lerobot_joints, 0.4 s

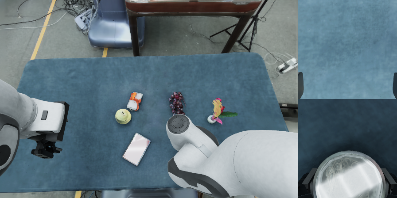R joints -13 11 24 -156 -37 152 118, 329 -187 23, -12 -23 -96, -89 46 0, 56. L joints 1 -40 0 -152 -1 112 45, 335 252 322, 0 -2 -100, -100 -2 0, 85. Camera 226 -27 851, 40 1 -91, 2 -100 -1
{"right_j1.pos": -12.7, "right_j2.pos": 11.4, "right_j3.pos": 23.9, "right_j4.pos": -156.2, "right_j5.pos": -36.6, "right_j6.pos": 151.7, "right_j7.pos": 118.2, "right_grip.pos": 66, "left_j1.pos": 0.5, "left_j2.pos": -40.0, "left_j3.pos": 0.4, "left_j4.pos": -152.1, "left_j5.pos": -1.0, "left_j6.pos": 112.0, "left_j7.pos": 45.0, "left_grip.pos": 100}

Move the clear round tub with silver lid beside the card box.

{"right_j1.pos": -12.9, "right_j2.pos": 11.5, "right_j3.pos": 23.8, "right_j4.pos": -156.2, "right_j5.pos": -36.7, "right_j6.pos": 152.4, "right_j7.pos": 117.9, "right_grip.pos": 100, "left_j1.pos": 0.5, "left_j2.pos": -40.0, "left_j3.pos": 0.4, "left_j4.pos": -152.1, "left_j5.pos": -1.0, "left_j6.pos": 112.0, "left_j7.pos": 45.0, "left_grip.pos": 100}
